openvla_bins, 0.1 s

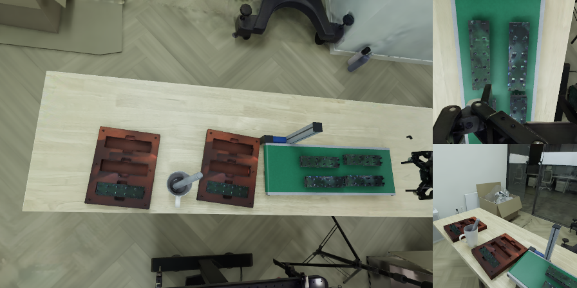R 631 110 876, -18 20 96, 1 98 -21, 88. Camera 1004, 18 -20 -96

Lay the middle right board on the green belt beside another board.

128 128 128 128 128 128 254
